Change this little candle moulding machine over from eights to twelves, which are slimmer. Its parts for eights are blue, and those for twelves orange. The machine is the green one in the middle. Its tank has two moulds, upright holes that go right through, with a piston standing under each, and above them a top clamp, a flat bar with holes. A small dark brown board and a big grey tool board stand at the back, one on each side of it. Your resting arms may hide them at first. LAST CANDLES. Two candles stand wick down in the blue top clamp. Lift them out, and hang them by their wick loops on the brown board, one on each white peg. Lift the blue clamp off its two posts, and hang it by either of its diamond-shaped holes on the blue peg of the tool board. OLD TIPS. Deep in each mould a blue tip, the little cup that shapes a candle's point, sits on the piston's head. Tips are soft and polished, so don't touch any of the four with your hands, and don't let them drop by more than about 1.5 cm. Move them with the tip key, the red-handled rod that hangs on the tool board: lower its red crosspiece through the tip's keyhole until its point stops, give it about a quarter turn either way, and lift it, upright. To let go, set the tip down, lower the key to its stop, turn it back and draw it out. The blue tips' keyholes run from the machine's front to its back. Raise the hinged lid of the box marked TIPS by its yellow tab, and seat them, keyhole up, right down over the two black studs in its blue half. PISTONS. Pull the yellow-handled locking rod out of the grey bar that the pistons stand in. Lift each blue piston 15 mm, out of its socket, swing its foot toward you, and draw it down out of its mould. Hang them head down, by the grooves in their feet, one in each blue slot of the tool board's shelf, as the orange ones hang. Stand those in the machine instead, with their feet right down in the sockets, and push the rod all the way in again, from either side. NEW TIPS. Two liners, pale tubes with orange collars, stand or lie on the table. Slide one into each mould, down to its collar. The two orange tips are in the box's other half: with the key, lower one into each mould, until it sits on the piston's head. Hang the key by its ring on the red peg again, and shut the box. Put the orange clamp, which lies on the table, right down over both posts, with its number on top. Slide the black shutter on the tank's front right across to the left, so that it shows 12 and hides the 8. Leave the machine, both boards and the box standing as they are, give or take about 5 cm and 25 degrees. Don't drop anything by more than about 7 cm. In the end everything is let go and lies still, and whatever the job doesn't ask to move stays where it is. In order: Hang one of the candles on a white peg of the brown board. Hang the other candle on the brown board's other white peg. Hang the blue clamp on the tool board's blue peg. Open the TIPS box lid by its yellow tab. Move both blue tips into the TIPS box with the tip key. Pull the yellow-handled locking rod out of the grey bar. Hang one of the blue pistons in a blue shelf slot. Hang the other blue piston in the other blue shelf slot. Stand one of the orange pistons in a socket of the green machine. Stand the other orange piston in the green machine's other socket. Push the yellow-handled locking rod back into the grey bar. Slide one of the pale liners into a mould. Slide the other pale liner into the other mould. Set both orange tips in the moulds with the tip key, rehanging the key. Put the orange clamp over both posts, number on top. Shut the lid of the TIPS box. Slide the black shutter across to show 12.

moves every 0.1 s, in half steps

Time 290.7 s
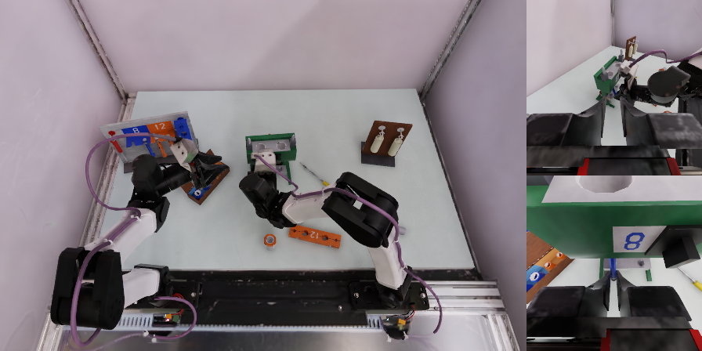C559 R498722387493536593600500508011 L473682373585501553553499415027

R497516482502500502490
R498516474
R503516477
R506518473504502499490
R508514474506502499490
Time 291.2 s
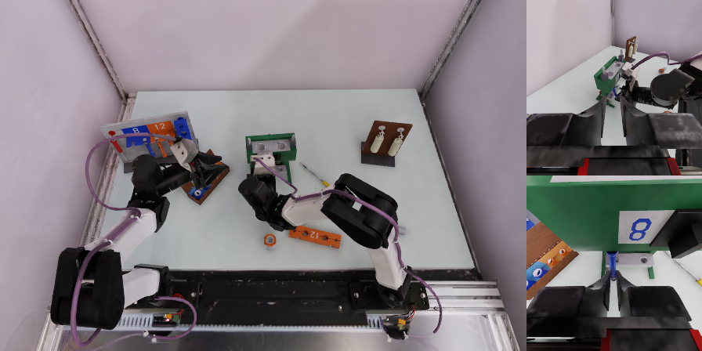C559 R497722385492536593600501509011 L473682373585501553553499415027

R512512474508504499490
R512512474508504499490
R512508474508504501490
R511506480508504501490
R512504486506504501490
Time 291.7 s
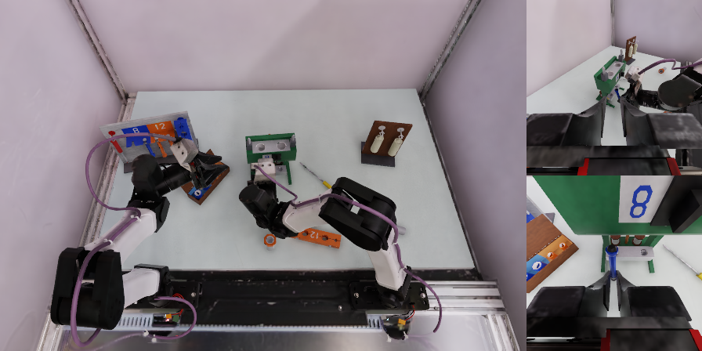C559 R497724381491534594600500509011 L473682373585501553553499415027

R511502492506506499490
R511502494504504499490
R511504492
R509504493
R509504493
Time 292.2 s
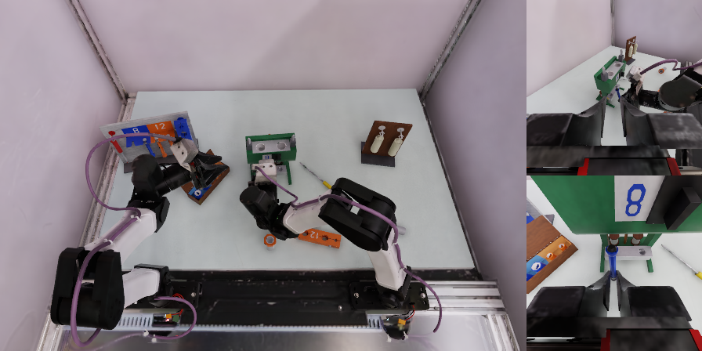C559 R498724381492532594600500508011 L473682373585501553553499415027

R505502495
hold
hold
hold
hold
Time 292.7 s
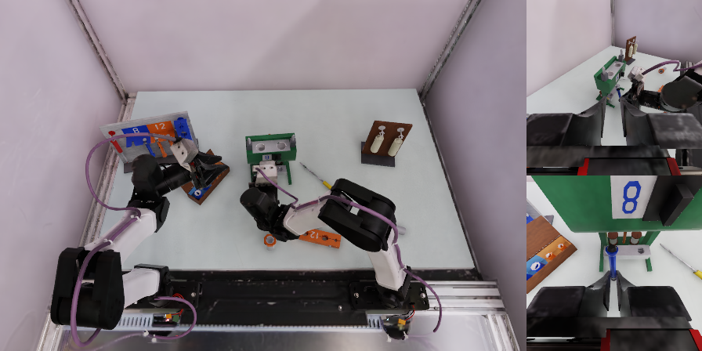C559 R498724381493531595600501507011 L473682373585501553553499415027

hold
R504502471 L509494493515502504506
R506502445498500502490 L518488485529504508506
R527486437489494510490 L523484480544506512500
R542460445481490521490 L526484474552506512500
R562436470472488530490 L522488474555504514500
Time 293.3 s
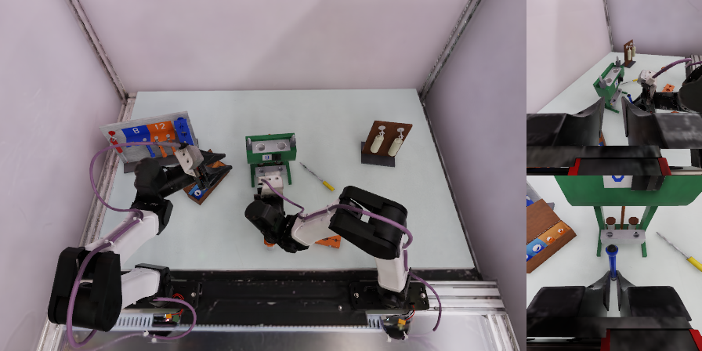C559 R503723371489535593599503511011 L476678372587495549550517415033

R562432485465484538490 L520486475557504514500
R553448488459480535490 L519482477557504514500
R541470478452474529490 L519484477559504513500
R520482469447468526490 L519486477557502514500
R508486460447466526490 L521492477557502516500
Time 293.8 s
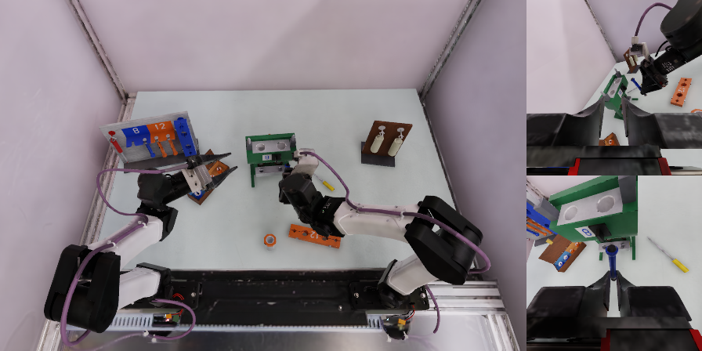C559 R514707371473546585595529514011 L481673368590485542543549425033

R496482458446464528490 L521496479553502516500
R482468458448464530490 L519498479553502516500
R470450462449466536490 L519502481551502515500
R462434465451466540490 L519504479551502515500
R462430463454466541490 L523504476551504517500
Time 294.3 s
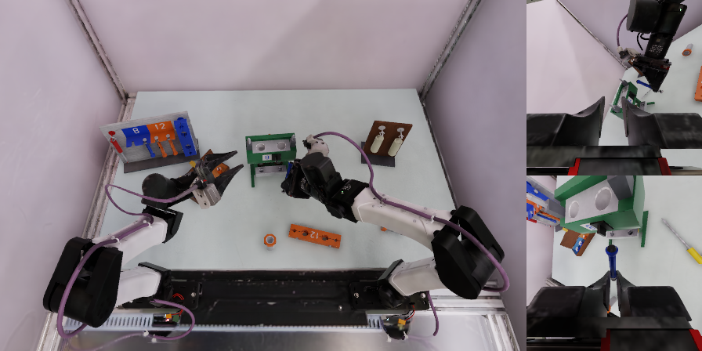C559 R514702368454560566586549516011 L485668366592479533537575445033

R466428461453466539490 L522502474551504517500
R467426458454466541490 L524500472553506516500
R467422458454468541490 L526502474551506517500
R470420460452468542490 L544502483541506514500
R469420458452468542490 L561496491530504512500
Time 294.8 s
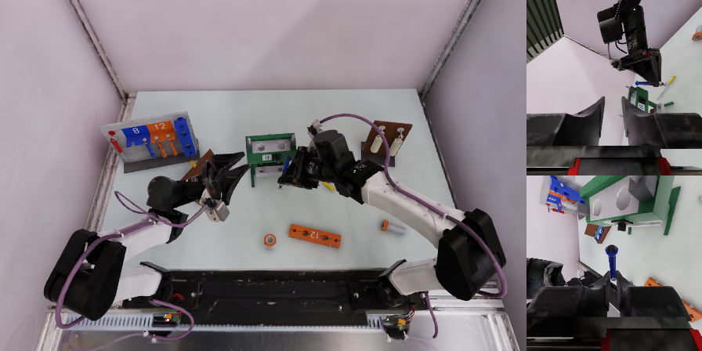C559 R511691365434560545572569513011 L491665362595477523529591469033

R470422460452468542490 L552496496519502507500
R472428460450468542490 L527498508511496504500
R474430459449468540490 L502510516501492504500
R476424459450468542490 L498516514497494505500
R478418461450466542490 L498516512494494503500
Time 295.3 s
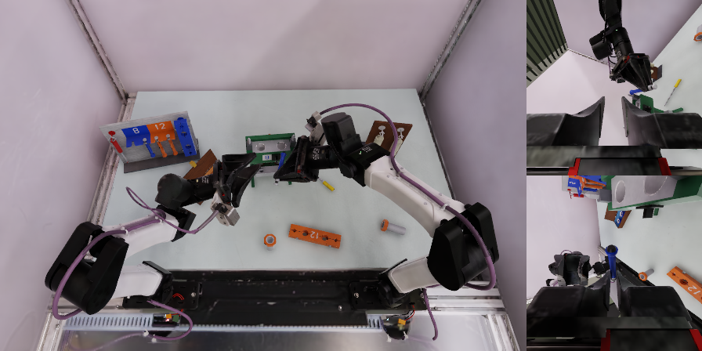C559 R508682362420554525557582503011 L496663360596477518527594477033

R480414461450466544490 L500516512492496503500
R485432468461472534490 L500512510492496503500
R487434468462474532490 L499510506494498503500
R489436469466476529490 L501504504
R490434475468478531490
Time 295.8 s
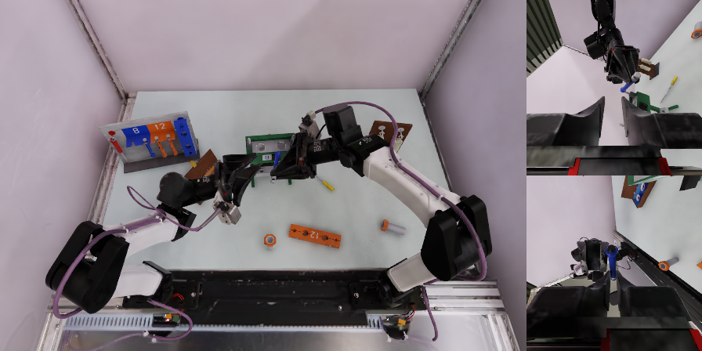C559 R505673358409542505541590489011 L496666362596479521526593474033

R493444483474482526490 L500494500
R496448484477482524490 L500494498
R496450488481482523490 L500496498
R497448490483482523490
R495446493483484523490 L500496498
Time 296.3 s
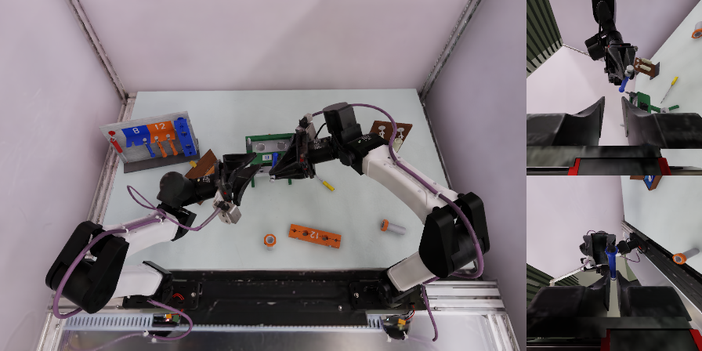C559 R504669356406535497535592480011 L496666362596479521526593474033

R495444493485484522490
R497444492485484522490
R499452494489484520490
R499458496491486518490
R502464498494488515490
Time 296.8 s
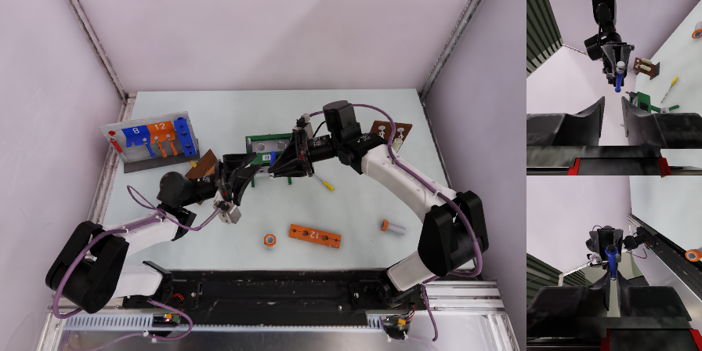C559 R503666355405529493530592476011 L496665362596479521526593474033

R502468500496488513490
R504470499498488510490
R504472499498490510490
R504476497497490509490
R505484491497492507490
